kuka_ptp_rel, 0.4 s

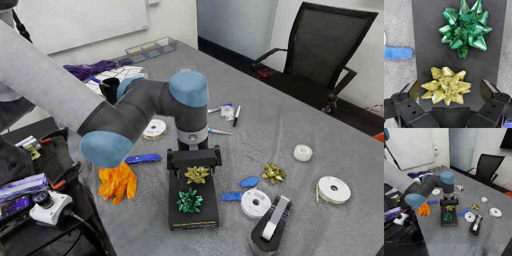R joints -233 -59 101 -132 -90 69, 474 -405 86, 0 0 -100, -85 53 0, 85. Camera 271 -725 601, 40 63 -67, 82 -58 -5

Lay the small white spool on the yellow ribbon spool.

PTP_REL {A1 0.20, A2 3.57, A3 -10.20, A4 6.64, A5 0.42, A6 -13.68}
GRIP(85.0)
